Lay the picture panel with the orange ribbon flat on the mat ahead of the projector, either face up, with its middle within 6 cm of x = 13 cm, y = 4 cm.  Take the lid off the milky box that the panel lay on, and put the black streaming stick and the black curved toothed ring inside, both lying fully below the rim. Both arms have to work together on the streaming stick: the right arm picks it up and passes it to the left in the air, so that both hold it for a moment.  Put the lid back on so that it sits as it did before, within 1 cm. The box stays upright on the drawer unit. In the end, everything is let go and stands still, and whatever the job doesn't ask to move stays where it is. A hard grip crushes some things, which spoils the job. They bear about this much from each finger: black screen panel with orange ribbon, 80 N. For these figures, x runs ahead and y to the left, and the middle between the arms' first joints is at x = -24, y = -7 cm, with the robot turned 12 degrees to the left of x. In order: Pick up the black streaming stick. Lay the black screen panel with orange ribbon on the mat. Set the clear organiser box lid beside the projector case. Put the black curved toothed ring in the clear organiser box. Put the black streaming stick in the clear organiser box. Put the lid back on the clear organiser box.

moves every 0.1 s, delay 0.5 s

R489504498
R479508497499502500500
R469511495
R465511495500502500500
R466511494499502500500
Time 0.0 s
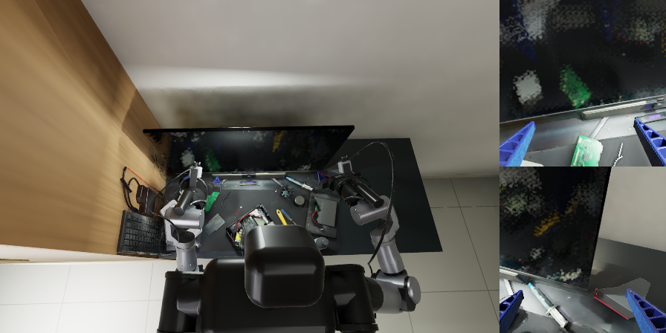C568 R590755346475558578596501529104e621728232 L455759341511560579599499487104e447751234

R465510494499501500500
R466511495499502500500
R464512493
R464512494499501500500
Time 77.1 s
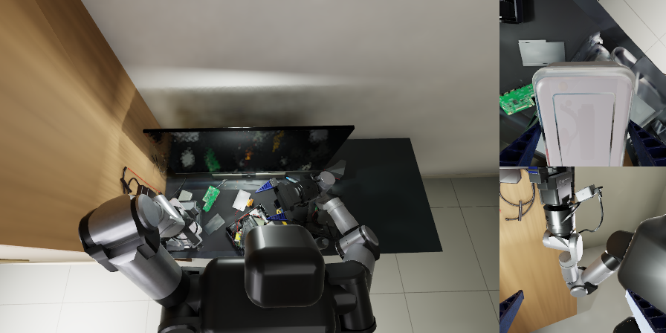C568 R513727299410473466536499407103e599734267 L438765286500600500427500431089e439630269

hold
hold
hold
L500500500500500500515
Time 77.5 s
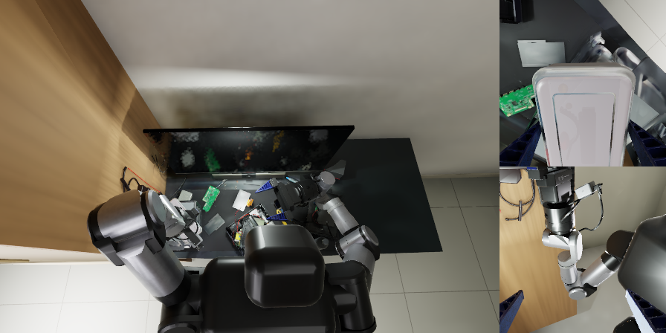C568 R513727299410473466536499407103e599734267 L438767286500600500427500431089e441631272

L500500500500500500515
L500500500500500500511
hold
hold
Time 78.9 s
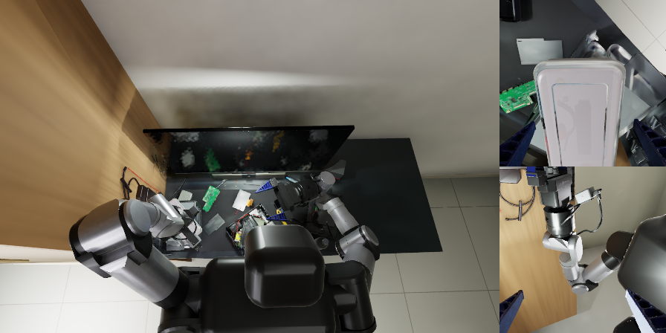C568 R513727299410473466536499407103e599734267 L437760286499600499427499431103e432628262

hold
hold
hold
hold
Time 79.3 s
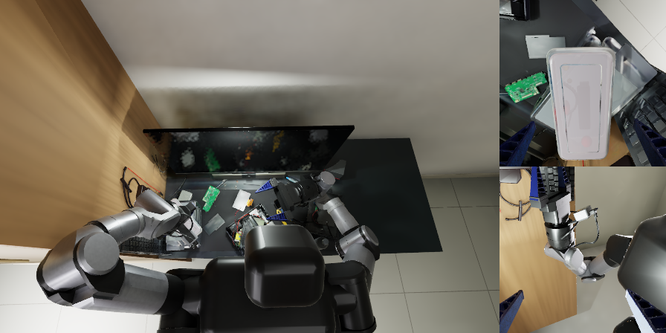C568 R513727299410473466536499407103e599734267 L436751288500600500427500431103e423627249

hold
hold
hold
hold
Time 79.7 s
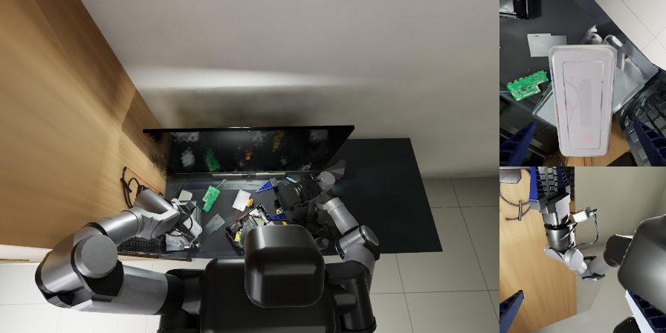C568 R513727299410473466536499407103e599734267 L436751288500600500427500431103e423627249

hold
hold
hold
hold
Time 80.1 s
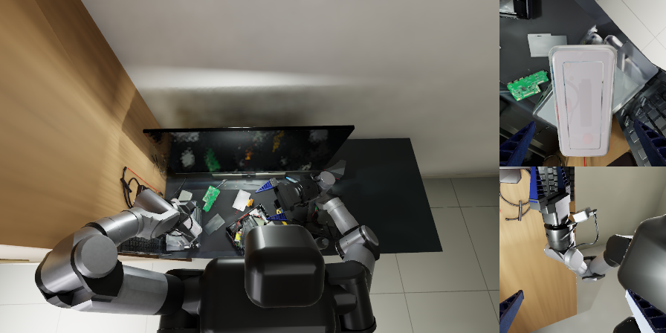C568 R513727299410473466536499407103e599734267 L436750288500600500427500431103e423627249

done
